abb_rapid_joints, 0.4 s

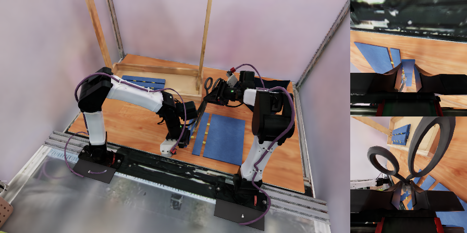R joints 11 100 61 -2 -51 23, 369 -92 128, 32 86 -41, 38 -51 -77, 25. L joints -64 100 67 -45 16 116, 148 -33 47, -18 -29 -94, -2 96 -30, 36. Camera -325 -133 810, 61 18 -77, 28 -96 0
T_ROB_R: MoveAbsJ [10.9,100.0,61.1,-1.9,-51.3,23.0], vmax, fine, tool0;
T_ROB_R: g_MoveTo 25.3;
T_ROB_L: MoveAbsJ [-63.6,100.5,66.7,-44.9,16.4,115.6], vmax, fine, tool0;
T_ROB_L: g_MoveTo 35.6;

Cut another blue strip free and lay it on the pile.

T_ROB_R: MoveAbsJ [11.0,97.5,59.3,-2.9,-49.4,22.4], vmax, fine, tool0;
T_ROB_R: g_MoveTo 0.0;
T_ROB_L: g_MoveTo 20.0;
